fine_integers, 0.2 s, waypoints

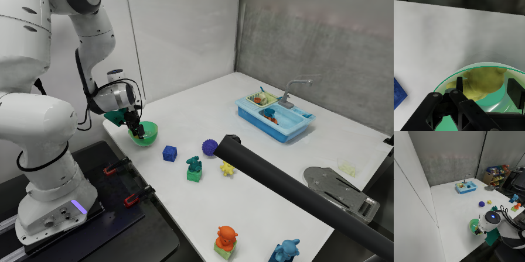R 351 269 58, 4 -14 -99, -8 99 -14, 62. Camera 62 -545 752, 50 60 -63, 77 -64 0
35084,26898,5833,-1351,30924,-2146,6197

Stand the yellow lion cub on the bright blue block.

35118,26943,5849,-1342,30924,-2166,142
